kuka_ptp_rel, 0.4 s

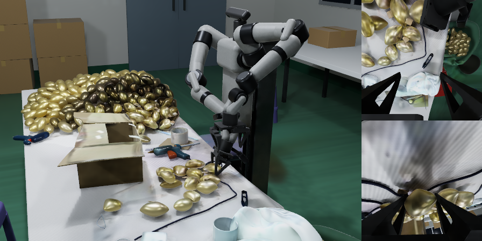R joints -28 -34 -113 -62 -62 37 -76, 234 318 27, 41 8 -91, 20 96 17, 60. L joints -62 108 -77 -113 -4 -5 -56, 247 458 195, 0 2 -100, -100 -1 0, 89. Camera 910 1764 828, -32 -88 -34, -94 34 0

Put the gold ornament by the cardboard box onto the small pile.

R: PTP_REL {A1 0.10, A2 0.00, A3 -0.15, A4 -0.02, A5 -0.27, A6 0.31, A7 -0.06}
R: GRIP(72.4)
